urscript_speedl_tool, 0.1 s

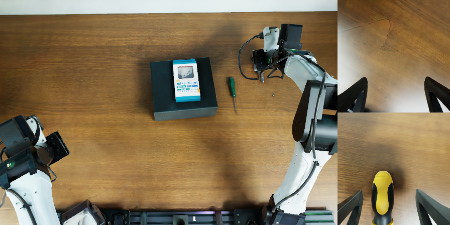R 325 865 521, -8 83 54, 99 -1 17, 64. L -334 761 167, -21 92 34, 85 0 53, 69. Camera 903, 0 94 34, 100 0 0

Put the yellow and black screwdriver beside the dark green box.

speedl(in_tool([0.006, 0.003, -0.007, 0.00, 0.00, 0.00]), a=5) # right
rq_move(114) # right
speedl(in_tool([0.000, 0.000, 0.000, 0.00, 0.00, 0.00]), a=5) # left
rq_move(83) # left
